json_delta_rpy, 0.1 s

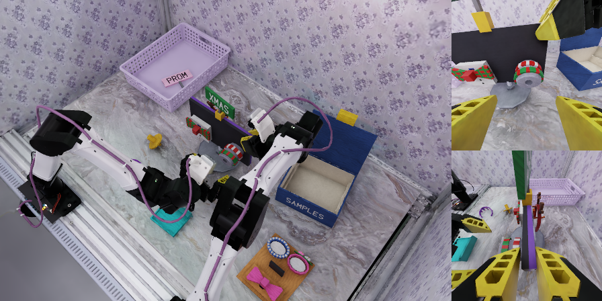R 449 -91 177, -1 88 -48, 100 1 1, 19. L 336 -61 114, 96 4 -28, 2 -100 -8, 84. Camera -68 -481 1057, 42 38 -82, 67 -74 -1

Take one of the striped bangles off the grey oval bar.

{"right": {"grip": 0.20}, "left": {"position": {"x": -0.2, "y": -0.3, "z": 0.5}, "rotation": {"roll": 0.0, "pitch": 0.3, "yaw": -0.1}, "grip": 0.92}}
